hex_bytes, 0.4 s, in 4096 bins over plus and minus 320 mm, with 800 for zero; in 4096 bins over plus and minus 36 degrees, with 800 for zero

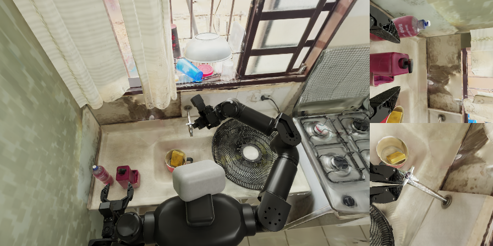R 37 988 658, -28 87 41, 82 0 57, 0. L -354 1032 351, -8 21 97, 100 0 8, 92. Camera 1213, -2 83 56, 100 2 0

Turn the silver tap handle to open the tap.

86F82283F7FC7FD7FEFFF800800800800800800004
